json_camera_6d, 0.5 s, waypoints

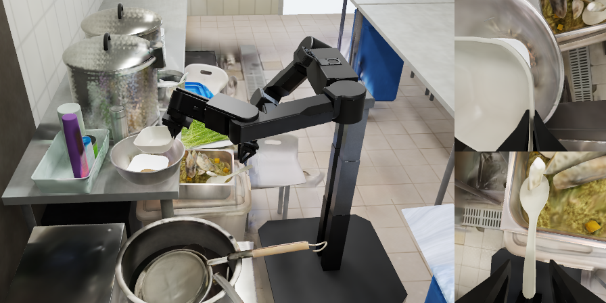R 58 30 2020, -40 86 32, -17 -41 90, 39. L -196 -57 1777, -23 73 65, 94 33 -3, 3. Camera 1164, 0 -83 -56
{"right": {"position": [0.058, 0.030, 2.020], "rotation": [-0.901, -0.307, -0.308, -0.166, -0.410, 0.897], "gripper": 0.039}, "left": {"position": [-0.196, -0.057, 1.777], "rotation": [0.229, -0.605, 0.763, 0.945, 0.326, -0.026], "gripper": 0.003}}

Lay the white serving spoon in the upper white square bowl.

{"right": {"position": [0.054, 0.031, 2.014], "rotation": [-0.897, -0.320, -0.304, -0.163, -0.398, 0.903], "gripper": 0.040}, "left": {"position": [-0.232, -0.064, 1.783], "rotation": [0.219, -0.617, 0.756, 0.950, 0.311, -0.021], "gripper": 0.000}}
